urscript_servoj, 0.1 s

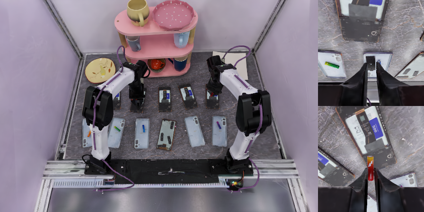R joints 10 105 80 -48 15 38, 376 -251 86, 32 -19 -93, -49 -87 1, 9. L joints -24 118 95 -69 -1 -26, 316 150 76, -4 2 -100, 4 -100 -2, 13. Camera -166 -2 989, 46 4 -89, 0 -100 -4
servoj([0.1805, 1.8365, 1.3939, -0.8431, 0.2684, 0.6683]) # right
rq_move(228) # right
servoj([-0.4166, 2.0560, 1.6533, -1.2072, -0.0156, -0.4553]) # left
rq_move(216) # left

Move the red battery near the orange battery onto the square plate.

servoj([0.0915, 1.9292, 1.5533, -0.7945, 0.1827, 0.5168]) # right
rq_move(255) # right
servoj([-0.3391, 2.0335, 1.6738, -1.2075, -0.0060, -0.3684]) # left
rq_move(255) # left
